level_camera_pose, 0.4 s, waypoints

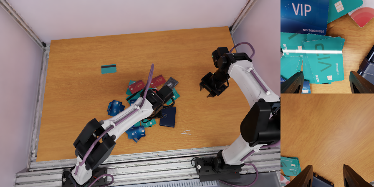R 300 771 288, -13 98 -12, 65 -1 -76, 38. L 29 817 189, -2 100 3, 99 2 16, 60. Camera 864, -2 94 34, 100 2 0
R575693322487598488565499424038 L507704297498600503599502516060

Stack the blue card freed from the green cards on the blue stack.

R575693322487598488565499424037 L503700304502600504593500463062
